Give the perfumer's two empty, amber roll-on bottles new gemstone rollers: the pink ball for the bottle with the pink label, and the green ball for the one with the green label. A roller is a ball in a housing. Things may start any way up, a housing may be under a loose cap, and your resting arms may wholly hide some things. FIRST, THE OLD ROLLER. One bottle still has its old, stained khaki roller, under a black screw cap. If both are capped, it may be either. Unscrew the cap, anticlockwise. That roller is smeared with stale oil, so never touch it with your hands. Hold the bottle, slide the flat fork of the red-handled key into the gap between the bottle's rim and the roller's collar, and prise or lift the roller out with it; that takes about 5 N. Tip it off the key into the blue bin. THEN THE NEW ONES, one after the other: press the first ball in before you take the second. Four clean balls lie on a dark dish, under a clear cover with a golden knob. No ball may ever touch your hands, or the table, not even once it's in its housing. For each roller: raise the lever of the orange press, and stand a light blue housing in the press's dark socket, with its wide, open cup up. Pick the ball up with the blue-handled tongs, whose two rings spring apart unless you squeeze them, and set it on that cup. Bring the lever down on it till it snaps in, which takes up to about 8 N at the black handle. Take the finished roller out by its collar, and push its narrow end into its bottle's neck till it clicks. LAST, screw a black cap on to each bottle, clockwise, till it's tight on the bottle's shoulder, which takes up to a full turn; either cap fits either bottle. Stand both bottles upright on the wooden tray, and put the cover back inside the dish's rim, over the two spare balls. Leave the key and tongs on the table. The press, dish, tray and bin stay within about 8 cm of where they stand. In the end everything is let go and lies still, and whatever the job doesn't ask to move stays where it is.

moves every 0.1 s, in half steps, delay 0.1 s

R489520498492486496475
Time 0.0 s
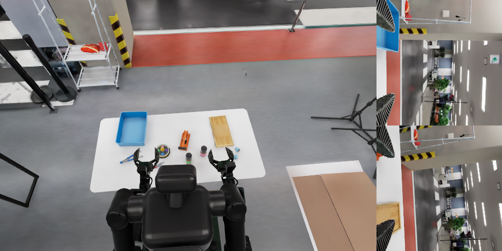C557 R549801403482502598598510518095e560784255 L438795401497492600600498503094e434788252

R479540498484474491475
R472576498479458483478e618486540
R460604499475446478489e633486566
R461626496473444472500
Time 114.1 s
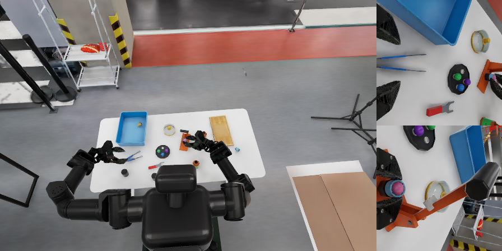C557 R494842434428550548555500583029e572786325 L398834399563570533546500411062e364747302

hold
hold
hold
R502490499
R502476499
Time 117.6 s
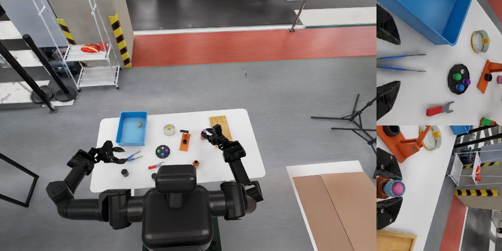C557 R530828446453549573584500554029e581785316 L398834399563570533546500411062e364747302

R496506498
hold
hold
hold
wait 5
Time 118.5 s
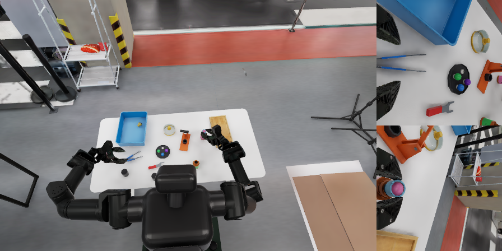C557 R530829445452549573584501554029e581785316 L398834399563570533546500411062e364747302

R500510497499500498490
R503520493496500498490
R502526489
R504536485493500497490
R505544479491500497490
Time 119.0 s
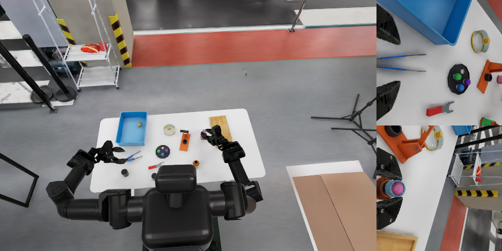C557 R530830445453549573584500554029e581785316 L398834399563570533546500411062e364747302

R504544478491500497490
R504544478492500499490
R505542479492500499490
R504530485492500499490
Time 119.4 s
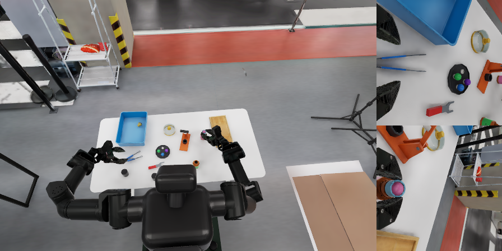C557 R530830445452548573584500555029e580786316 L398834399563570533546500411062e364747302

R503518491494500499490
R502508496
R501498502500500500490
hold
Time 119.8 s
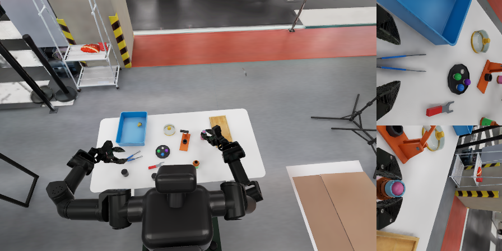C557 R530830446452549573584500555029e580785316 L398834399563570533546500411062e364747302

hold
hold
hold
R502500499499502498518
R500500500499502498518
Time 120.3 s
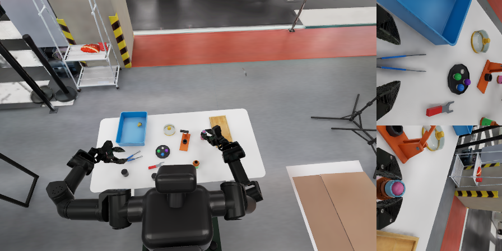C557 R530830446453549573584500554030e580785316 L398834399563570533546500411062e364747302

R499500498498500501516
R500498500500500500507
hold
hold
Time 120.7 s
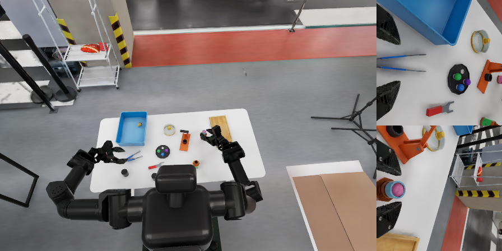C557 R530830445453549573584500554045e581786316 L398834399563570533546500411062e364747302

hold
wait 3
R510488486
R518478473
R531460461502498496510
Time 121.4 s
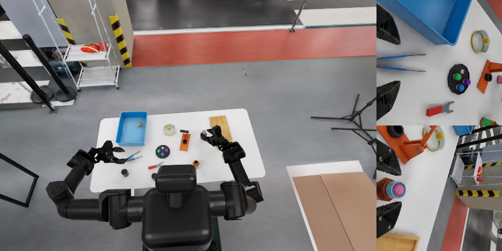C557 R531828443453549573584500554045e584784314 L398834399563570533546500411062e364747302

R540448455501494492510
R551464472510478466508
R558486492517464444500
R561508497520450427500
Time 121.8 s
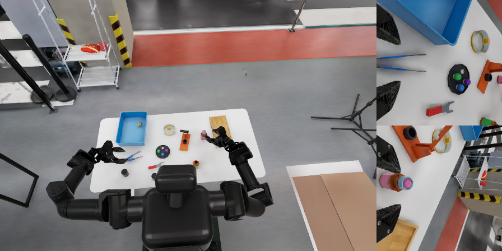C557 R541821437455555570573478565054e595776311 L398834399563570533546500411062e364747302

R567512498522440419500
R572520489521432417500
R572520484519430419500
R576522479517428423500
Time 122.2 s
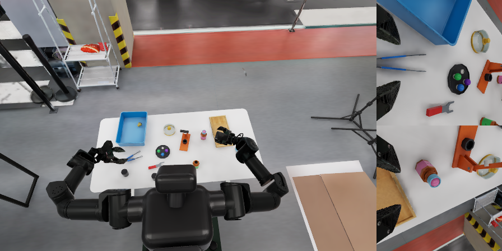C557 R555823436461569560512439578054e607761316 L398834399563570533546500411062e364747302

R573518476515424426500
R581518476511420429500
R578514475509418433500
R579510477508416438500
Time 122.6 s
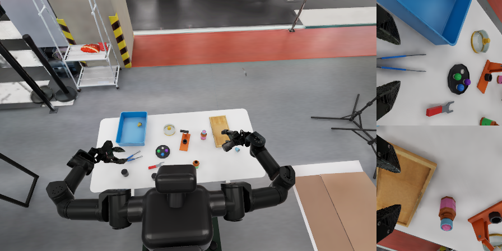C557 R569827429469583546437446555054e611750322 L398834399563570533546500411062e364747302

R578506475506414442500
R574506470504412446500
R559502469502414454500
R534498479499446474500
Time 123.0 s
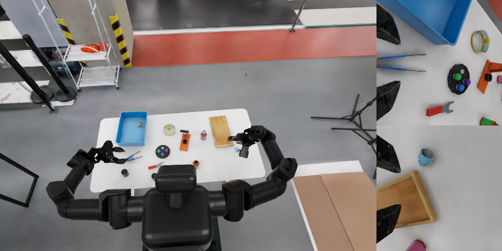C557 R584830422479592532403478499054e610744330 L398834399563570533546500411062e364747302

R533500470497442475500
R550508453495418465500
R545506449494424467500
R531504457494440477500
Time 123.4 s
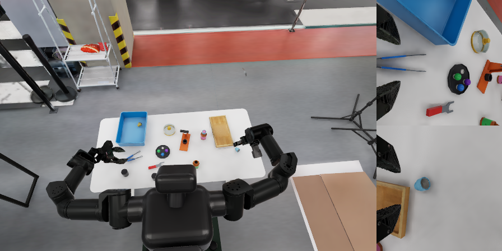C557 R593831416485596522410496456054e611739331 L398834399563570533546500411062e364747302

R513504474496472488500
R503504491499494496500
hold
hold
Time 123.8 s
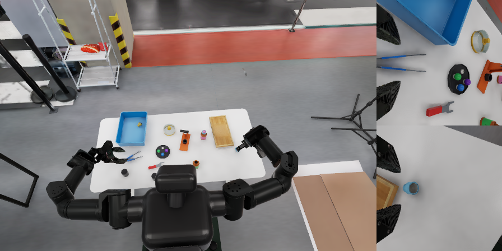C557 R594832413487597519416500446054e612737330 L398834399563570533546500411062e364747302

hold
R500520503
R499540506
R496564505
R495574506498502501500
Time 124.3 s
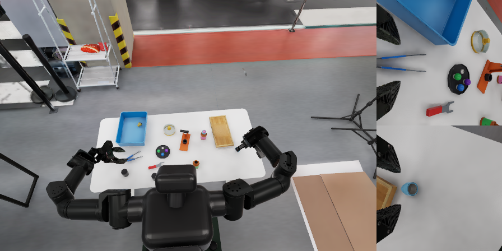C557 R594838414487597520416500446054e610739331 L398834399563570533546500411062e364747302

R493568505
R498556504
R500532503499502498460
R502514499499502498460
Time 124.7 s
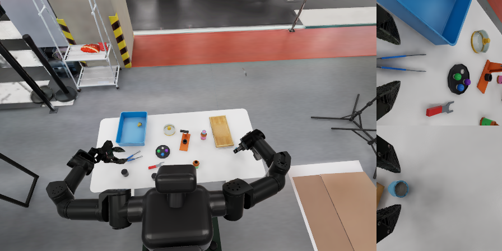C557 R593848416487597520416500446047e608744334 L398834399563570533546500411062e364747302

R500504497500500500460
R500504497498500501472
R500504497498500501472
R500502497499500498472
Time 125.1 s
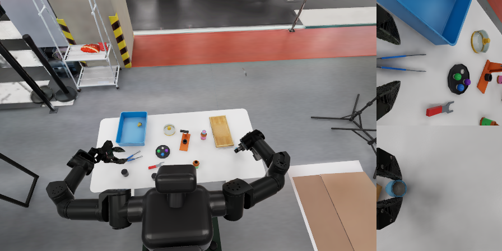C557 R593848416487597519416499446029e607744334 L398834399563570533546500411062e364747302

hold
hold
hold
hold
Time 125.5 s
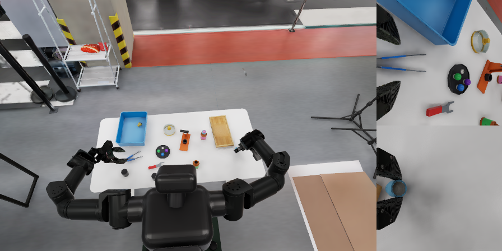C557 R593848416487597519416500446029e607744334 L398834399563570533546500411062e364747302

R500486497
R502468499
R486444512502514506490
R468430524505528511490
R438446541509554523490
